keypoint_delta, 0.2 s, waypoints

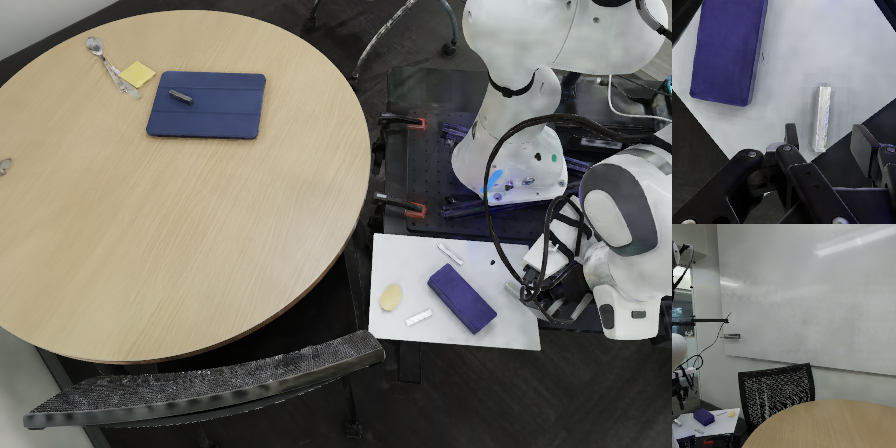R 339 748 254, -20 97 17, 68 1 73, 44. Camera 848, 0 89 46, 100 0 0

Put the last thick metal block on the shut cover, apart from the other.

R504501500504501505498500498
